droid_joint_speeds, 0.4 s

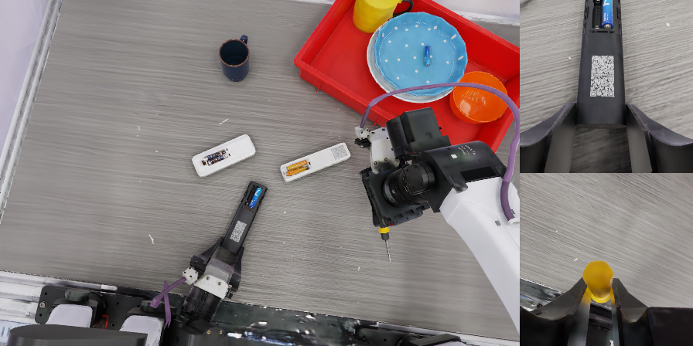R joints 18 94 69 -63 -5 -8, 240 -212 101, 0 10 -100, 45 -89 -9, 15. L joints -90 110 13 62 -70 -34, 151 59 17, 94 -28 -21, -29 -96 0, 40. Camera 145 1 756, 22 2 -98, 13 -99 0

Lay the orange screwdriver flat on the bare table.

[-0.12, 0.38, -0.09, 0.16, 0.18, 0.05, 1.00, 0.00, 0.00, 0.00, 0.00, 0.00, 0.00, 0.71]
